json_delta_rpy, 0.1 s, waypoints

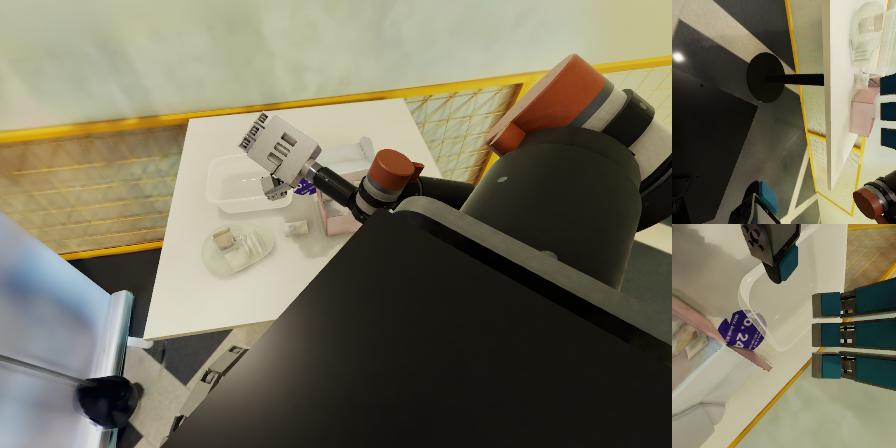R 580 -399 152, 31 -42 -86, -77 42 -48, 27, tips -99 -65 137, -96 -106 132, -69 -121 128, -43 -136 124. L 213 1 73, -7 -47 -88, 78 -57 25, 143, tips -105 37 147, -156 203 128, -126 220 127, -95 236 126. Base. Head -52 53. Camera 104 -52 690, 38 -47 -80, -79 -62 -1

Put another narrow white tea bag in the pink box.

{"right": {"position": {"x": -11.3, "y": 4.2, "z": -6.5}, "rotation": {"roll": -2.7, "pitch": 0.8, "yaw": -3.4}, "thumb": {"thumb_x": 0.2, "thumb_y": 0.5, "thumb_z": 0.3}, "index": {"index_x": 0.5, "index_y": 0.7, "index_z": -0.5}, "middle": {"middle_x": 0.1, "middle_y": 0.1, "middle_z": -0.1}, "ring": {"ring_x": 0.4, "ring_y": 0.7, "ring_z": -0.5}}, "left": {"position": {"x": -0.9, "y": -0.1, "z": -0.1}, "rotation": {"roll": -0.2, "pitch": -0.2, "yaw": 0.0}, "thumb": {"thumb_x": -1.4, "thumb_y": -0.6, "thumb_z": 0.0}, "index": {"index_x": -0.4, "index_y": 0.7, "index_z": -0.4}, "middle": {"middle_x": 0.0, "middle_y": -0.1, "middle_z": 0.1}, "ring": {"ring_x": -0.2, "ring_y": 0.4, "ring_z": -0.2}}, "base": {"forward": 1.3, "left": 0.4, "turn_left": 0.0}, "head": {"pan": 0.3, "tilt": -0.2}}
